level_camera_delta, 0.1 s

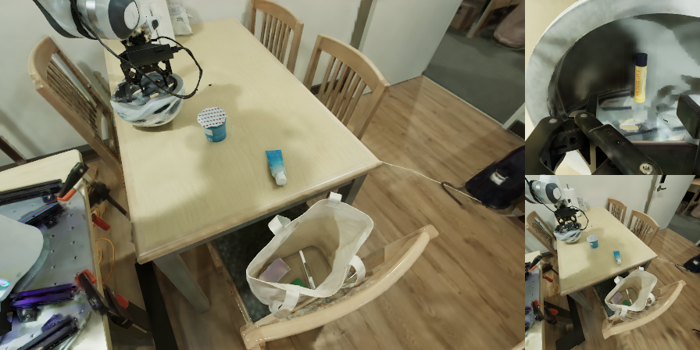R -361 485 769, -4 99 11, -88 2 -48, 74. Camera 605, 0 78 63, 100 -1 0

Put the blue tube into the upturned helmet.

R553447467490505500513
